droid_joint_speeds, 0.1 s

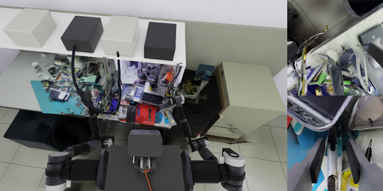R joints 129 -92 -106 -81 11 102 -1, 546 -162 23, 27 11 -96, 35 -94 -1, 23. L joints -115 -108 85 -106 24 129 -125, 464 423 76, -2 0 -100, 66 75 -1, 82. Camera -85 6 1244, 53 0 -84, 1 -100 0

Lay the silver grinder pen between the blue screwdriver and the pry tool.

[0.00, 0.00, 0.00, 0.02, 0.00, -0.03, 0.00, 0.74, 0.00, 0.00, 0.00, 0.00, 0.00, 0.00, 0.00, 0.00]
